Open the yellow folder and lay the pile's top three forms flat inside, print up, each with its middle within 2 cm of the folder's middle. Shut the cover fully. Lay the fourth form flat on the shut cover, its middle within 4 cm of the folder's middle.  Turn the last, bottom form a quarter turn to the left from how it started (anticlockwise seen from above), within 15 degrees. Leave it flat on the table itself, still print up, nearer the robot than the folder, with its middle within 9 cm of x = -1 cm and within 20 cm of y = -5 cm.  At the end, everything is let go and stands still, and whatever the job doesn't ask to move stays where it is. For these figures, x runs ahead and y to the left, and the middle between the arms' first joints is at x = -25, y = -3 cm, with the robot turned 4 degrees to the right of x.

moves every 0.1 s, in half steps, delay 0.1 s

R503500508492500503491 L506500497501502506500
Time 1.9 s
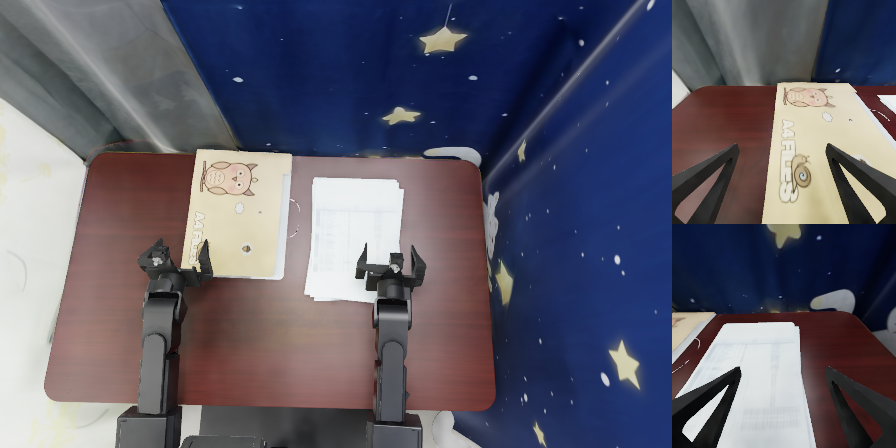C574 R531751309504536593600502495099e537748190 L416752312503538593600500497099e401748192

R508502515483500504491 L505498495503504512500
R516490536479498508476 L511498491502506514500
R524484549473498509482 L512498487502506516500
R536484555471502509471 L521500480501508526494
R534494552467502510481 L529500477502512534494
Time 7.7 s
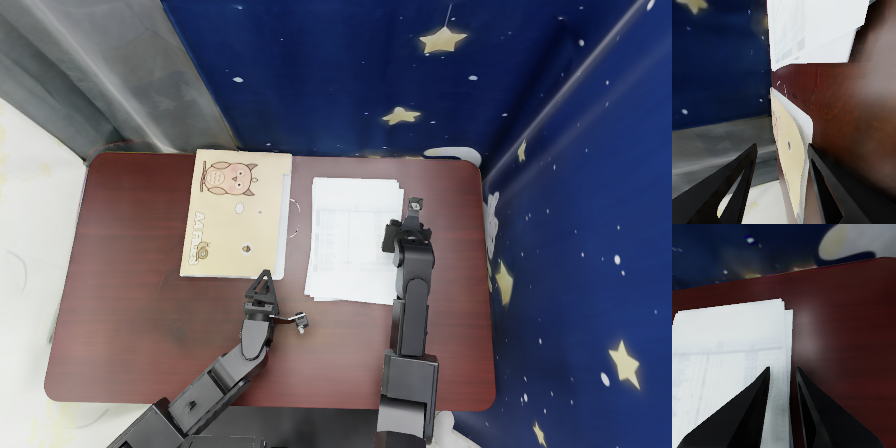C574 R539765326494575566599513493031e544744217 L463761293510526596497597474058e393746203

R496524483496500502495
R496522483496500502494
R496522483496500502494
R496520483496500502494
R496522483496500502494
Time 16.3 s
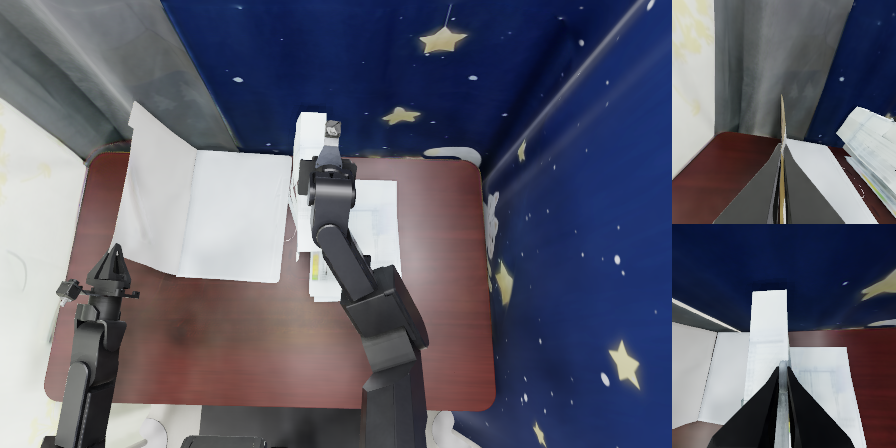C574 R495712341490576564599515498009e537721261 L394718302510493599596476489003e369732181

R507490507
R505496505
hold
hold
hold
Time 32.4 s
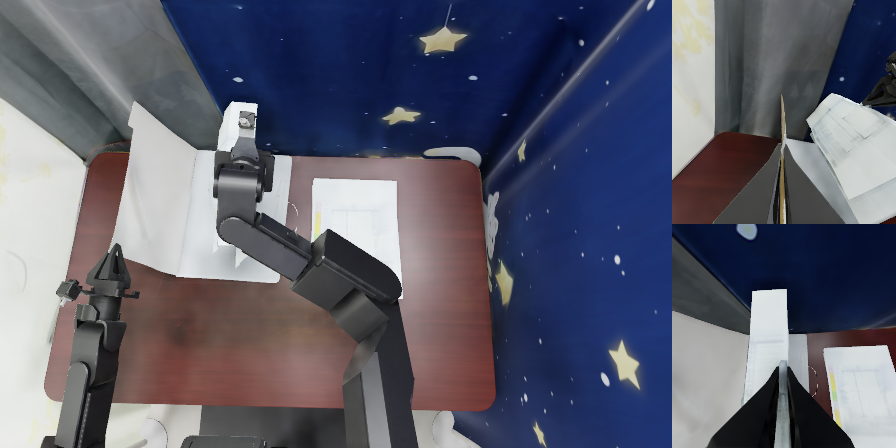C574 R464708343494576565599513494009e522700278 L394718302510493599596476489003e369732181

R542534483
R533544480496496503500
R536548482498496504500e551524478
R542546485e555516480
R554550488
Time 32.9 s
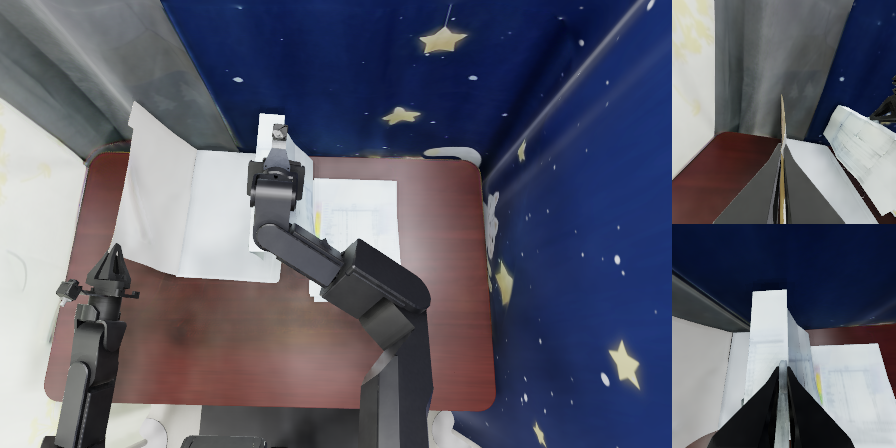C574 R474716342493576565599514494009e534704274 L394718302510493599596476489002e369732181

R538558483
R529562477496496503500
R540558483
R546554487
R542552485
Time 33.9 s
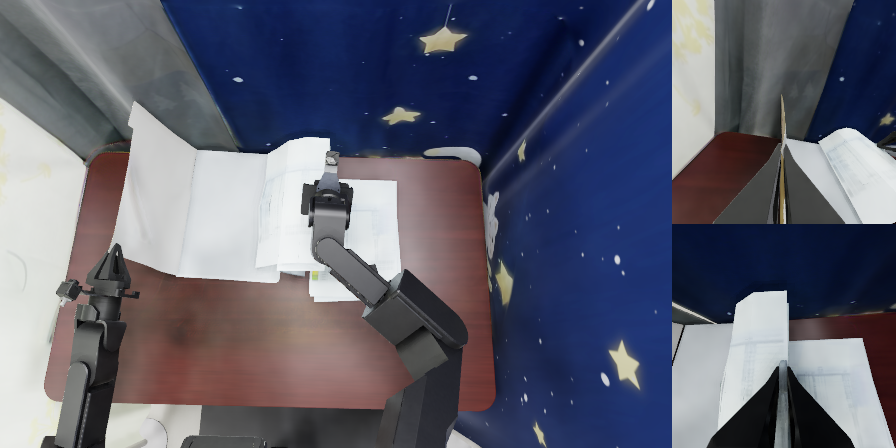C574 R496739340494575565599512495009e552716260 L394718302510493599596476489002e369732181

R540560487
R542568485494502501500
R540576489
R536570488494504501500
R512568487494504501500
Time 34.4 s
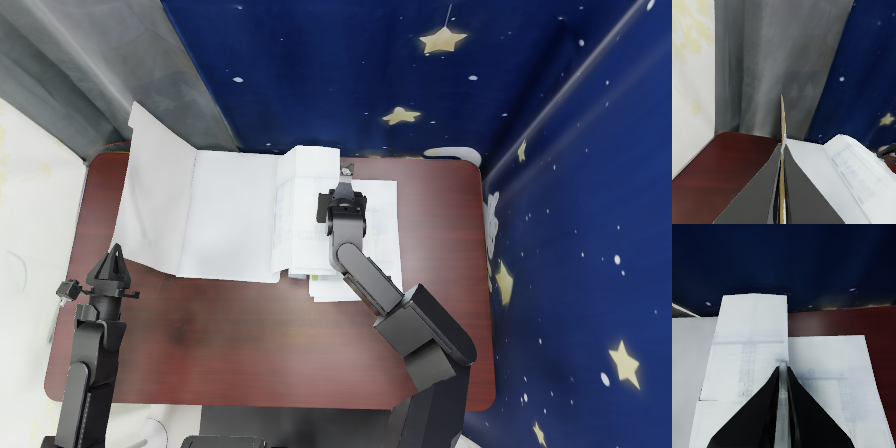C574 R503751339491575566599514497009e556720253 L394718302510493599596476489002e369732181

R485560492
R448548494
R421538490494500503500
R432522494e443522505
R436518496e445518507
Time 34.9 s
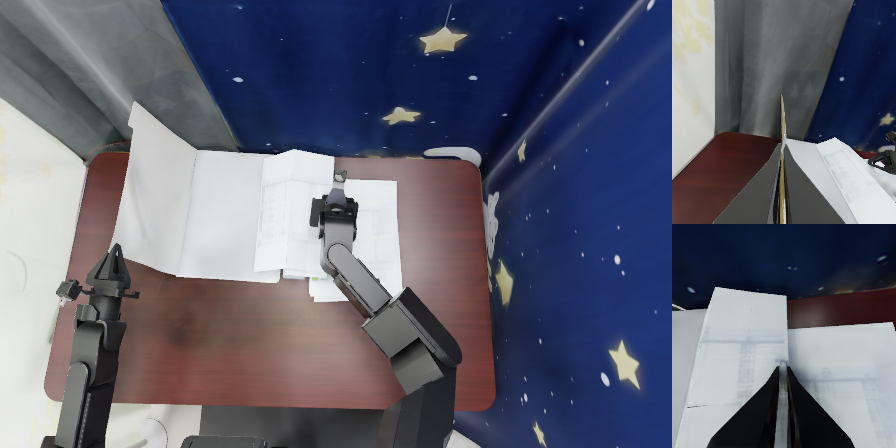C574 R496759339492575565599515496009e549724252 L394718302510493599596476489002e369732181

R436520498
R450520496
R438516498
R435514502
R447510502
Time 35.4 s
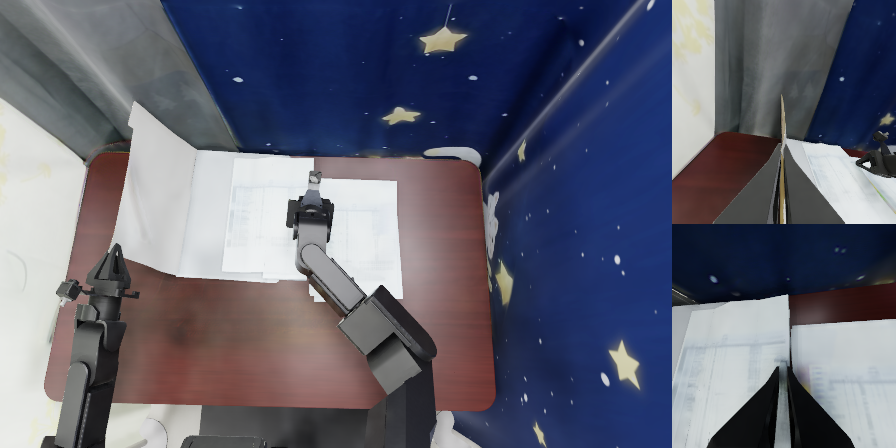C574 R483763339492576564599515494009e537726255 L394718302510493599596476489002e369732181

R445504501
R457506507
R469508504
R462506501
R469504504
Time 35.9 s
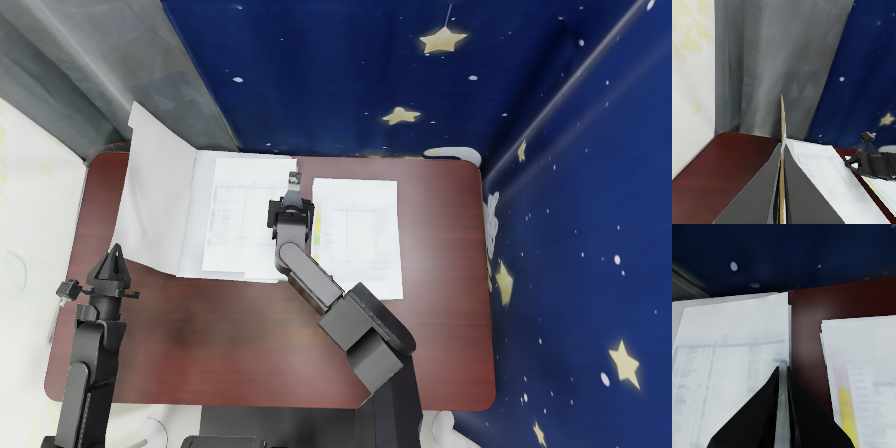C574 R473765340491576564599515495009e529727256 L394718302510493599596476489002e369732181

R469506504
R476502501
R480502502
R482502502
R478502501
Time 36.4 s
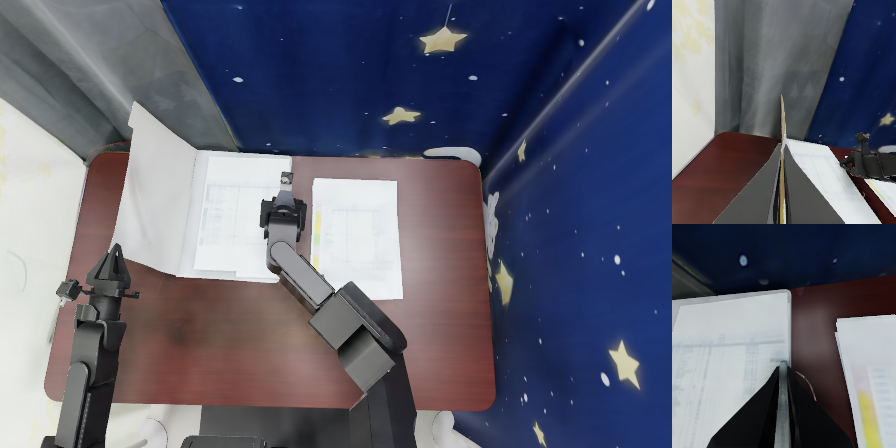C574 R469766340492577564599515495009e525726257 L394718302510493599596476489002e369732181

R474500501
R475500503
R479500504
R486498502
R490498501
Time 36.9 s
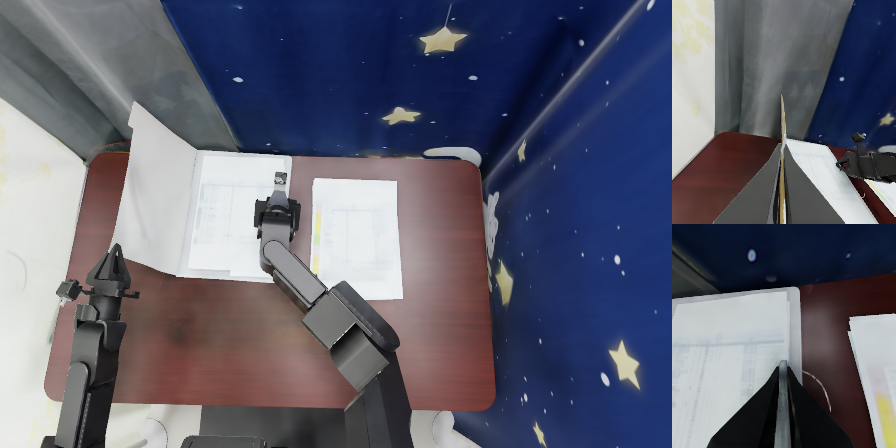C574 R466767341492577564599515495009e522726258 L394718302510493599596476489002e369732181

R490496499
R492496499
R490496501
R490496501
R492496499
R494498499
hold
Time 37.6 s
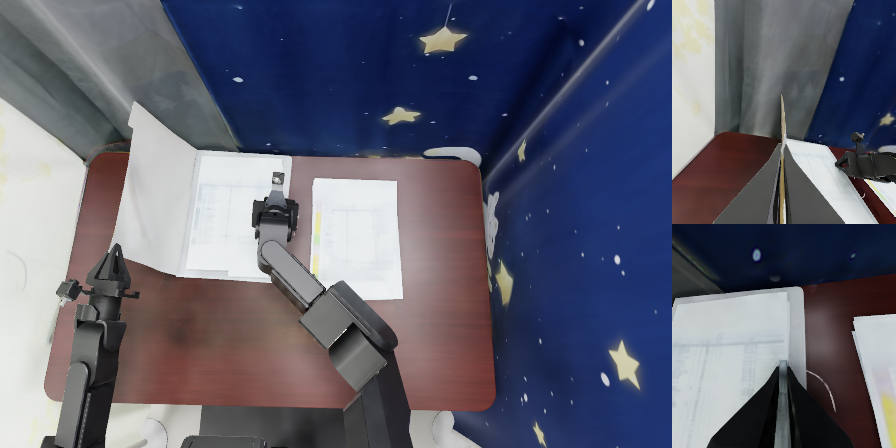C574 R465767341492576564599515495009e521726258 L394718302510493599596476489002e369732181

hold
R494474501
R488450501
R479422506
R471406507506498503500
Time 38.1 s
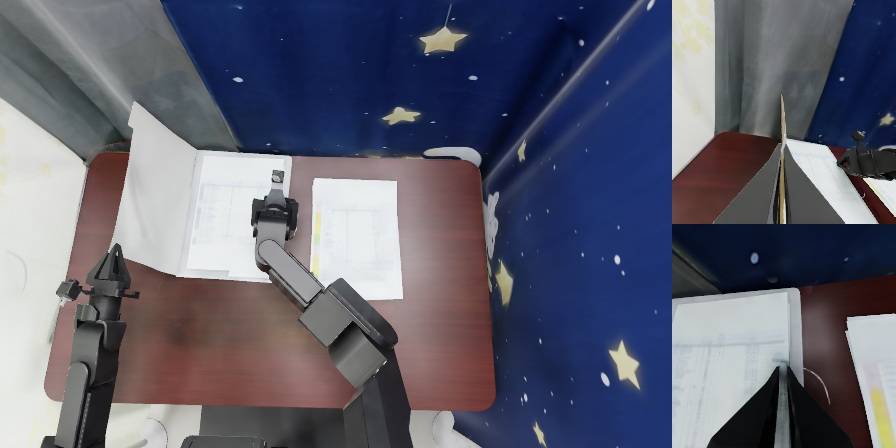C574 R465764340494578562599513493009e521724260 L394718302510493599596476489002e369732181

R467402504506498503500
R462404501505498505500
R458402501505496505500
R455398503504496502500
R457398503504496502500
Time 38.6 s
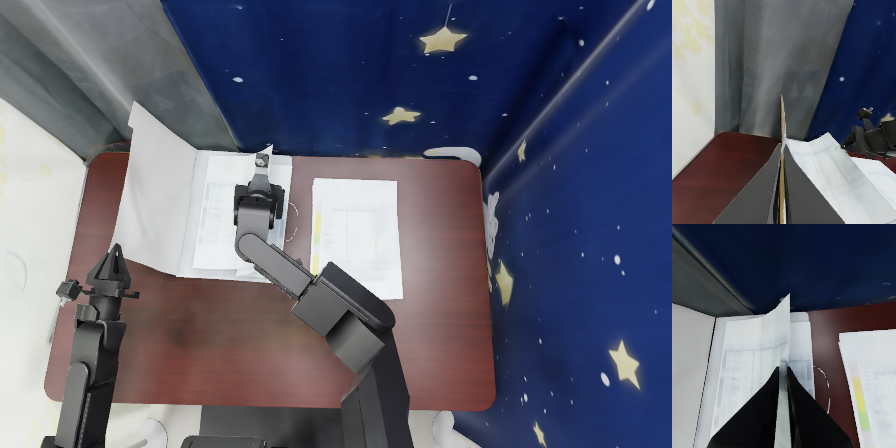C574 R459743341495578563599513493009e518716267 L394718302510493599596476489002e369732181

R457398503506496503500
R466408500504496502500
R474414499e495434538
R484418500e504434537
R488422499
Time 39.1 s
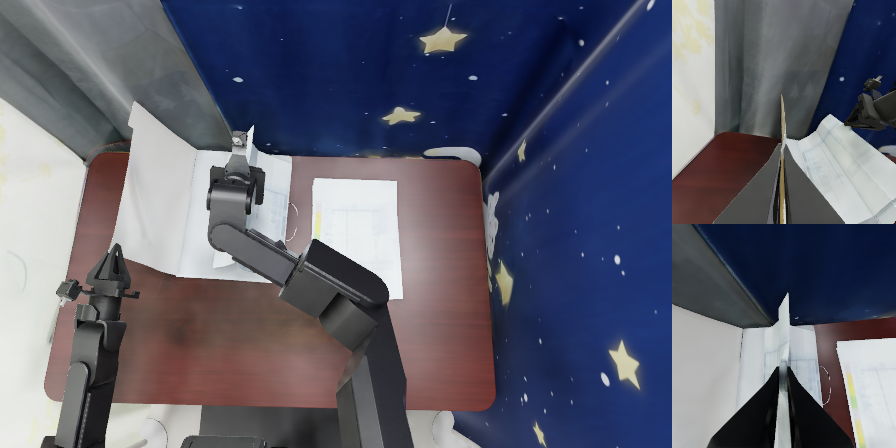C574 R452720342494577564599513493009e514701277 L394718302510493599596476489002e369732181

R496434498
R498440498
R502460500
R504482500e511478509
R504504497e512490503
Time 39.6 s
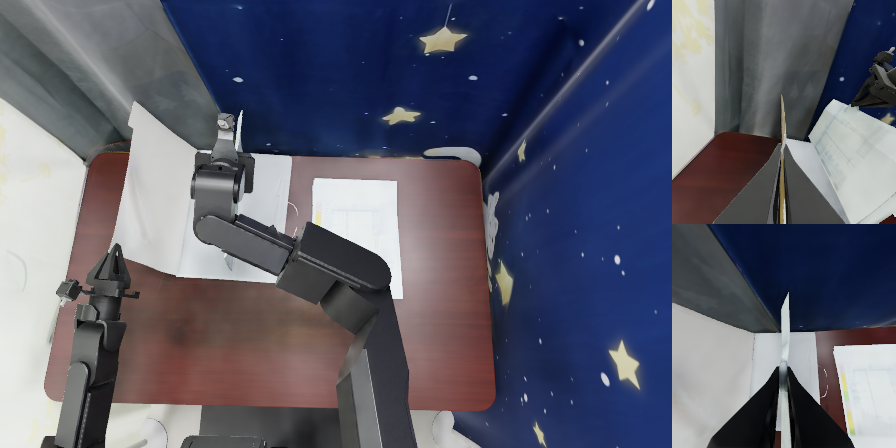C574 R450708342493576564599514494009e514691282 L394718302510493599596476489002e369732181

R506502497
R504496498
R502496496
hold
hold
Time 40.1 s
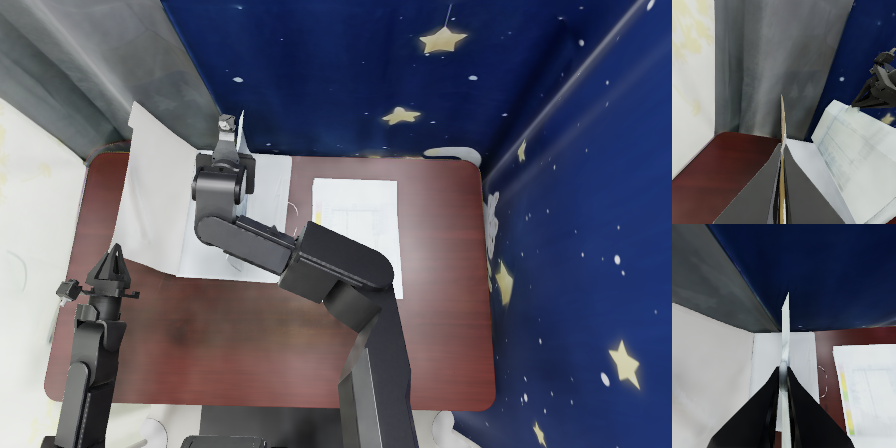C574 R451708342493576564599514495009e515689282 L394718302510493599596476489002e369732181

hold
hold
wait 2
R504518500
R508534499
R525552495
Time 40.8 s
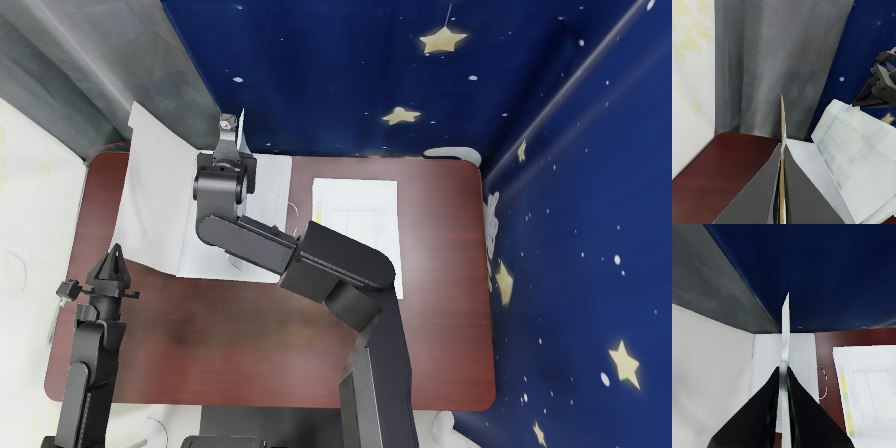C574 R451708343493575566599514495009e517690282 L394718302510493599596476489002e369732181

R536568488
R554566488
R560554489
R562552489e561536477
R560558487e558540473
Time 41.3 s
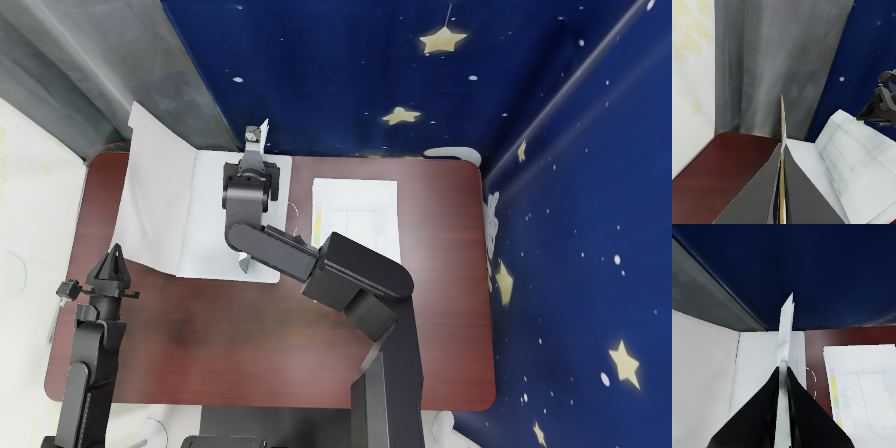C574 R462719342493575565599513495009e525698278 L394718302510493599596476489002e369732181

R542544489
R536554486
R538556488
R542558487
R552566488494504501500
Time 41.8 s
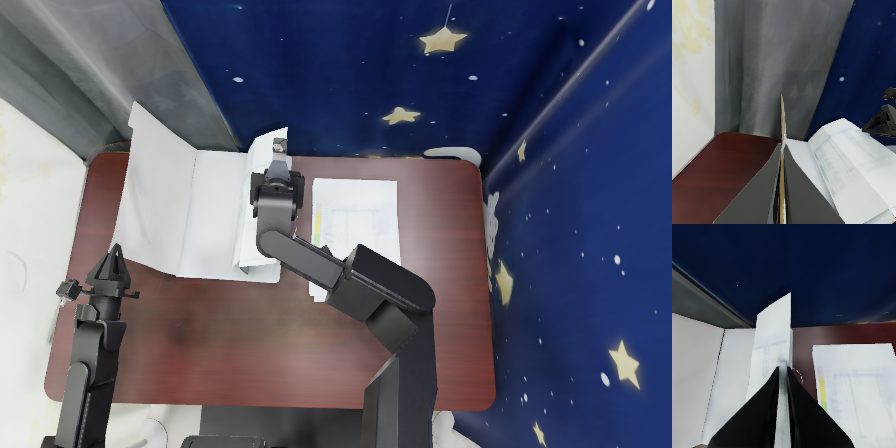C574 R473728341493575566599513496009e536705273 L394718302510493599596476489002e369732181

R546560487
R540556485
R548562486
R548562490
R546560487
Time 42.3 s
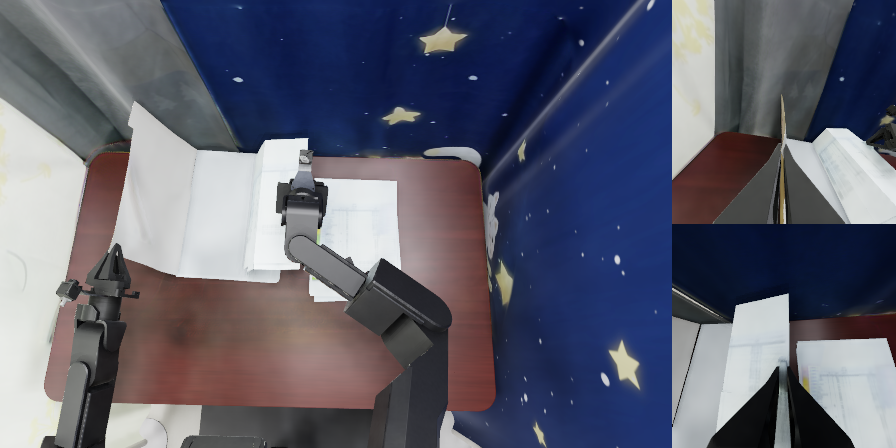C574 R484738340493575566599513496009e544712266 L394718302510493599596476489002e369732181

R550568486
R550568488
R548566488496504502500
R548574488494504499500
R542582489494504499500
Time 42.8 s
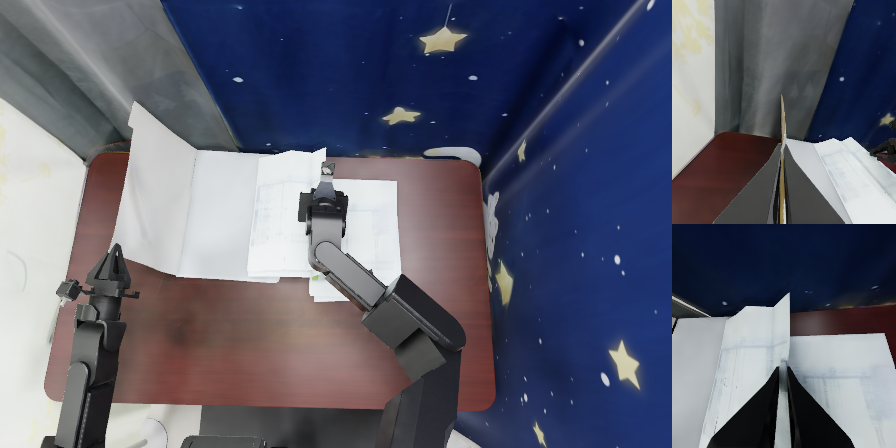C574 R493749339491574567599514497009e551717259 L394718302510493599596476489002e369732181

R538572488492506499500
R509566489492506499500
R478554497496504500500
R444546497494502501500
R422540493492500501500
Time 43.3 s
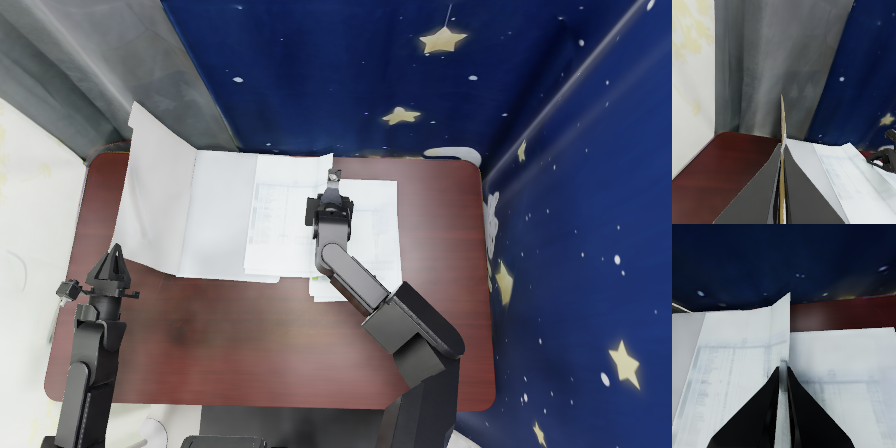C574 R494758340493574567599514496009e550721256 L394718302510493599596476489002e369732181

R444530493e443522501
R446526497e441518501
R444528499
R458530495496504500500
R460524497
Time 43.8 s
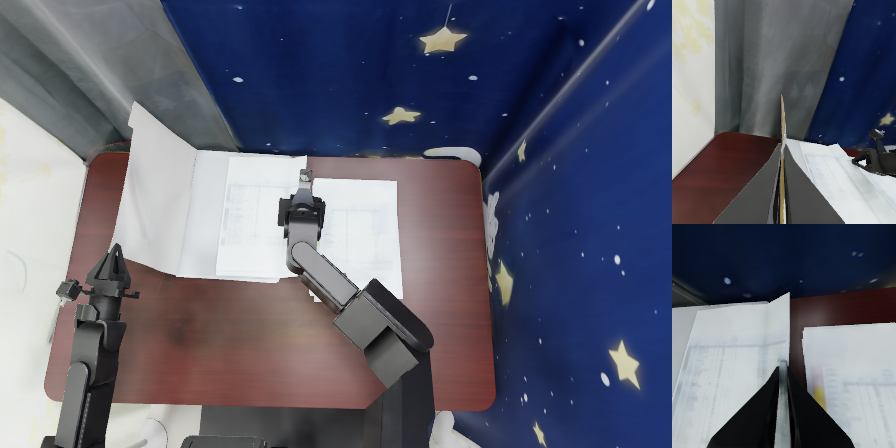C574 R478761340491575565599515496009e537724258 L394718302510493599596476489002e369732181

R468526500
R476528497494502497500
R470522496
R476520501
R476522501
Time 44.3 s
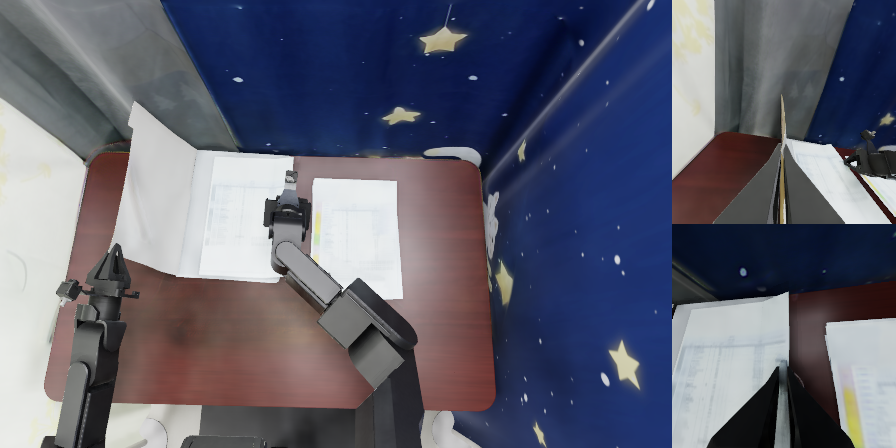C574 R472764340491576565599516495009e529724259 L394718302510493599596476489002e369732181

R480514500
R484510502
R488512503
R482512502
R480512500
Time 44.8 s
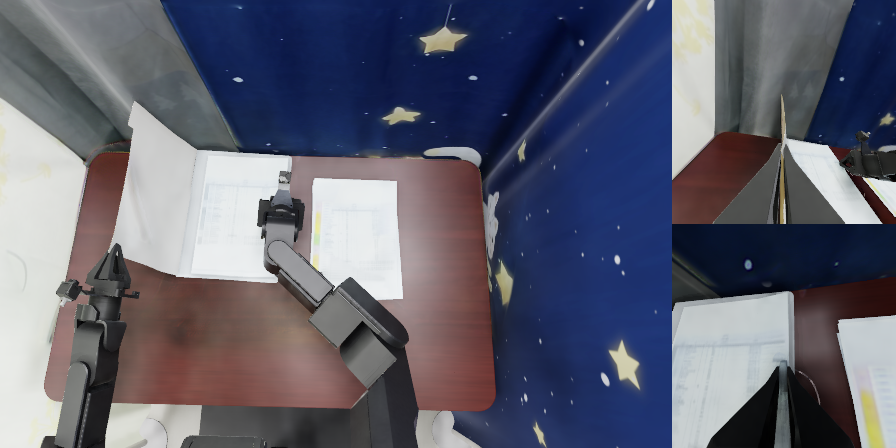C574 R468765340491576564599516495009e525724259 L394718302510493599596476489002e369732181

R482512502
R484512500
R488510499
R494508499
R498508500
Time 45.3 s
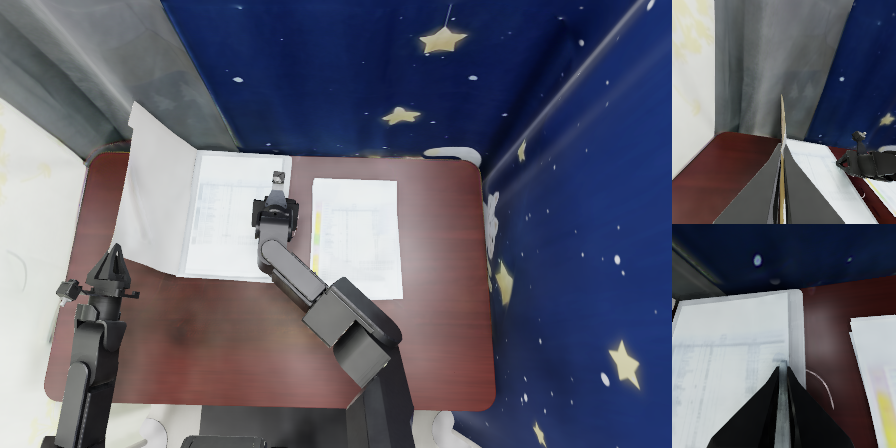C574 R465766340491576564599516495009e523724260 L394718302510493599596476489002e369732181

R498510500
R498508500
R498508500
R496504500
R496502500
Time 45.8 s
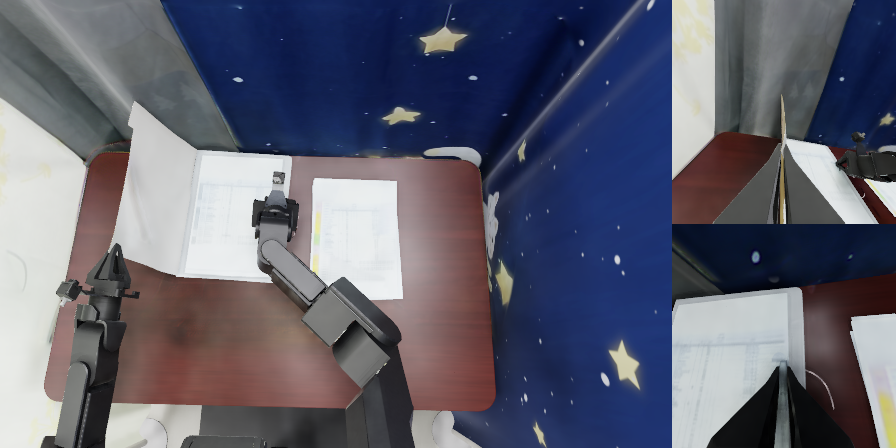C574 R465767340492577564599515494009e522724260 L394718302510493599596476489002e369732181

hold
hold
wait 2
R502500504
R501500508
R501500508
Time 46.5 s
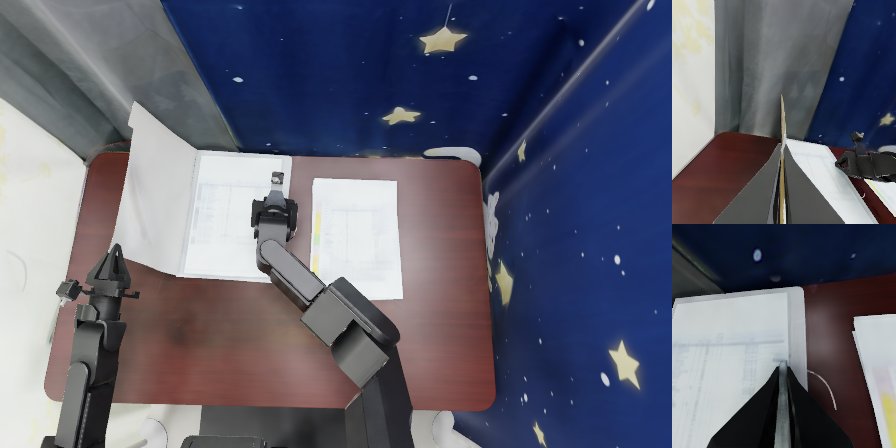C574 R465767341492577564599514495009e522724260 L394718302510493599596476489002e369732181

R502498504
R500500500500502502516
R500500500500502502516
R500500500500502502511
hold
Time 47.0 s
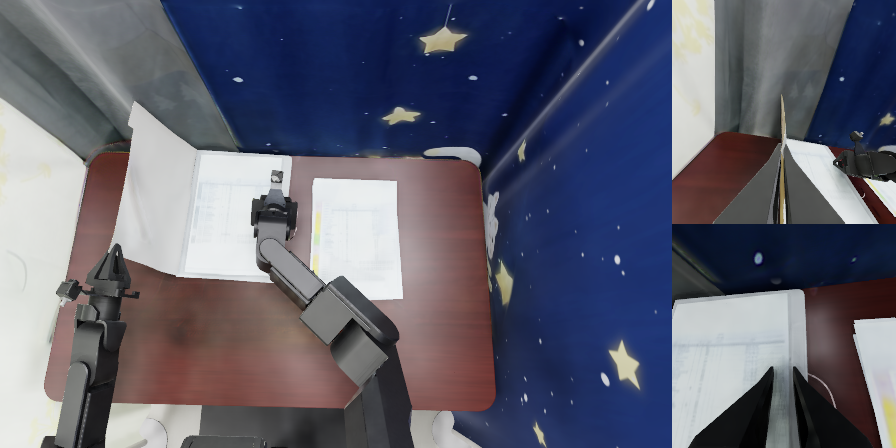C574 R464767341492576564599514495023e522724260 L394718302510493599596476489002e369732181

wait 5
R504482498
R506462499
R515432496
R527406495508496499500
R529408493510494499500
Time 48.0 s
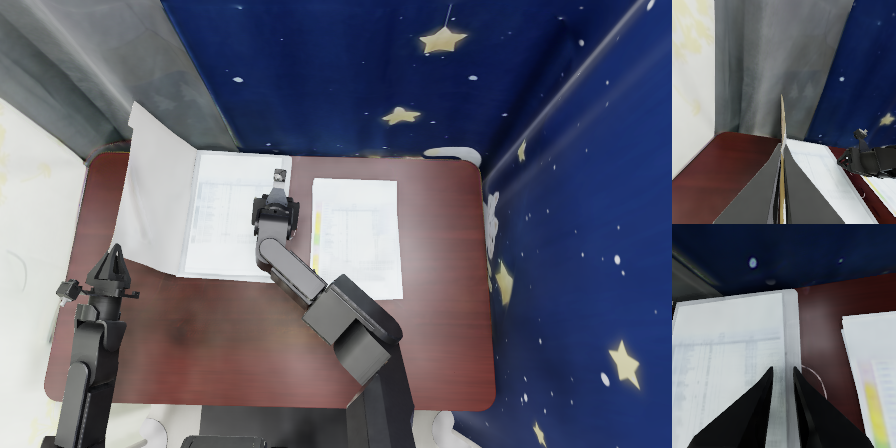C574 R467762339494579561599514492023e524723261 L394718302510493599596476489002e369732181

R521420491508494499500
R507450493506496499500
R498470500508496499500
R496488500
R496492498
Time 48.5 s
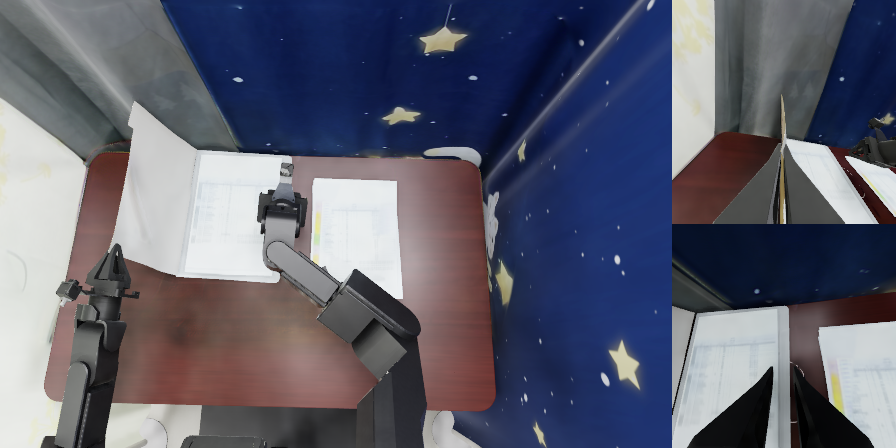C574 R471751338493577563599515493023e531720263 L394718302510493599596476489002e369732181

R498492498
R496492498
R500494498
R502498500
hold
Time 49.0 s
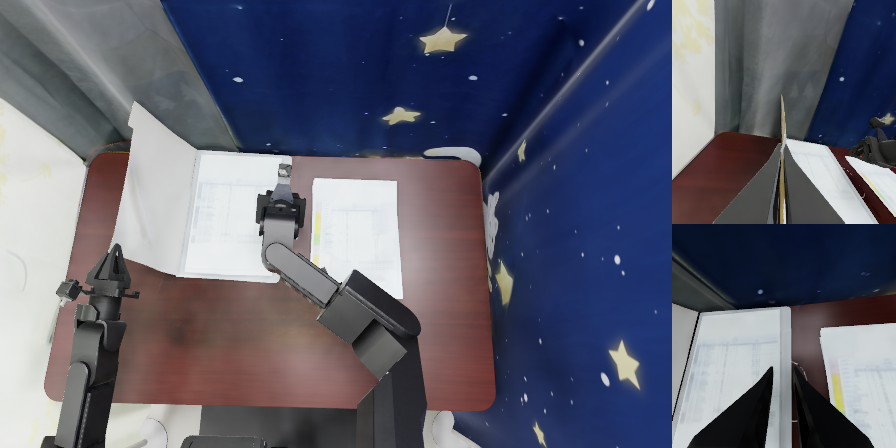C574 R471750338493576564599514494023e531720263 L394718302510493599596476489002e369732181

hold
hold
R502498502500498502500e504502498
R503492506502496504500e505510491
R507484511503494508500e505522478
R515482512505494513500e504536464
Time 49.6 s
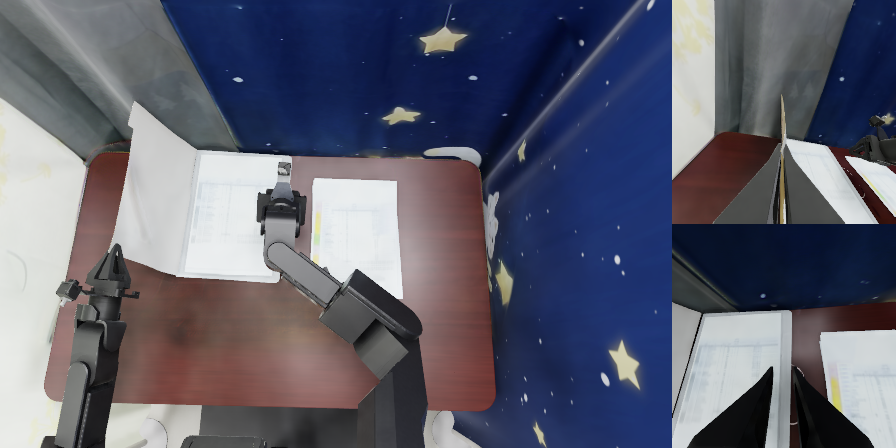C574 R471747340491574566599514498023e532721262 L394718302510493599596476489002e369732181

R528496505505494513500e504550448
R544502501505494511500e504558436
R564502502503496508500e503558430
R585508498503500504500e499556425
R602520492502502498500e496556421
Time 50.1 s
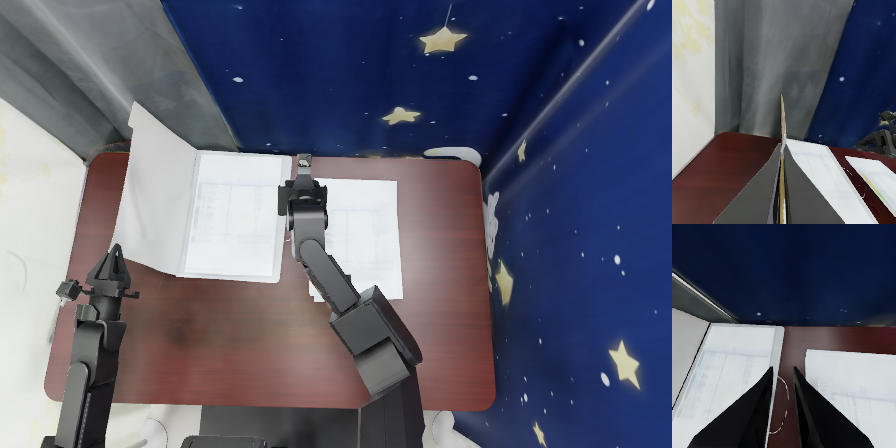C574 R485742344483567572598516508023e534731249 L394718302510493599596476489002e369732181

R610536477497504496500e494554417
R617548466493506493500e492548416
R618554456491506489500e492542418
R609558451489508491500e489536426
R591556449489508493500e488530436
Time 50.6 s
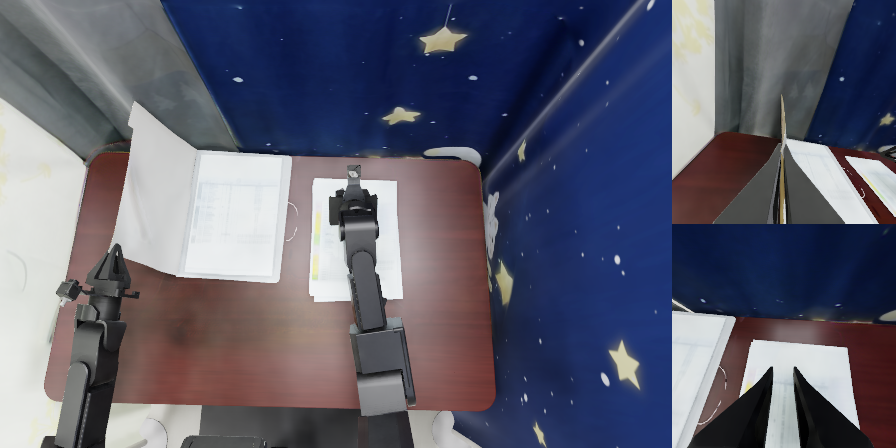C574 R511749339492570571600505506023e534740234 L394718302510493599596476489002e369732181

R568548456489506493500e488522448
R540534467492504497500e488514466
R510520481e490508481
R495514487
R491514489
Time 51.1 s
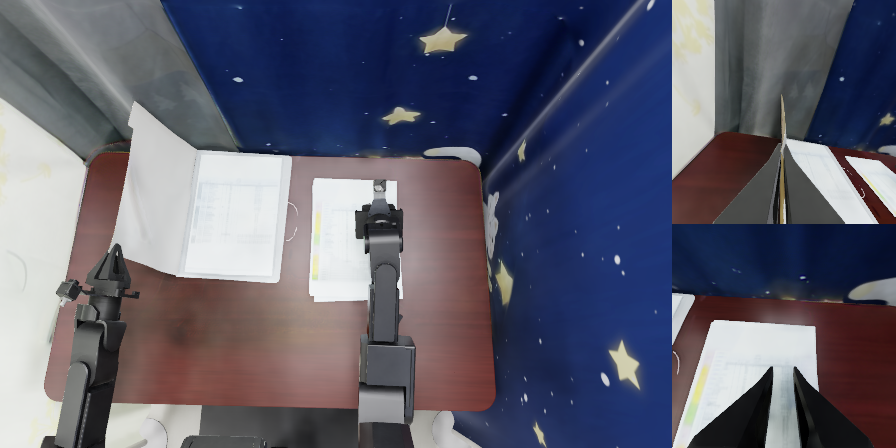C574 R524755333499573568600499503023e534744226 L394718302510493599596476489002e369732181

R491514489
R491514489
R495512491
R500506496
hold
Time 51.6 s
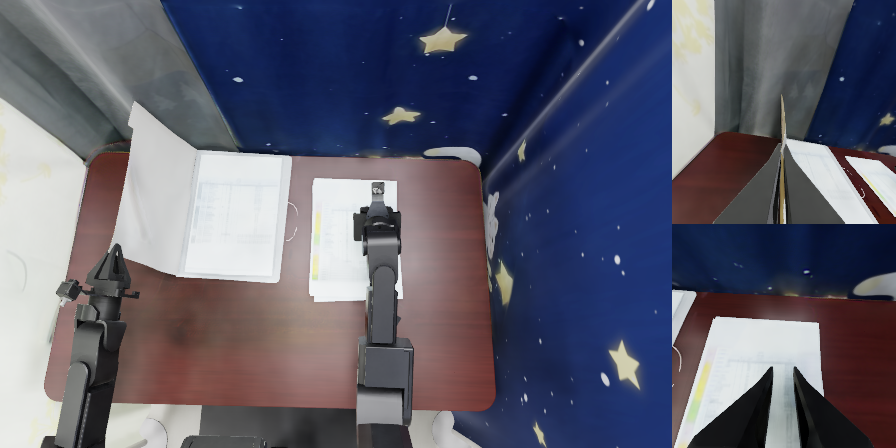C574 R523756332498574567600500503023e533744225 L394718302510493599596476489002e369732181

hold
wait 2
R500520498500500500495
R502538496500500500495
R503538494496500500494
R505546493494500501494
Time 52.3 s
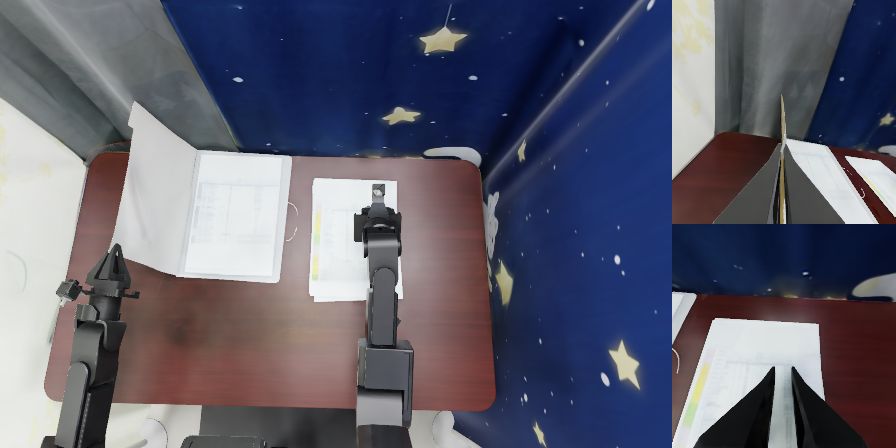C574 R523758332498573569600500503018e533745224 L394718302510493599596476489002e369732181

R506540499496500500494
R509544495494500499495
R507538495494500499495
R507524495496500500495
R506516497496500500495
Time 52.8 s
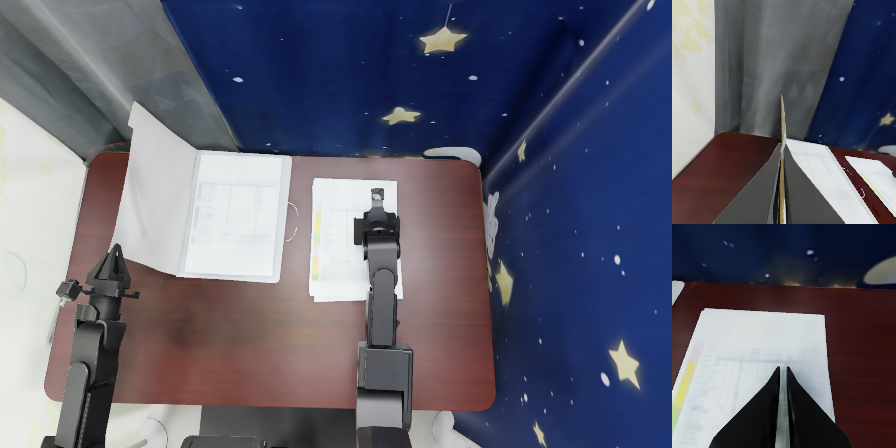C574 R523764332497573568600501503006e533745223 L394718302510493599596476489002e369732181

R508514499
R508512499
R506516499
R506514499
R506514499
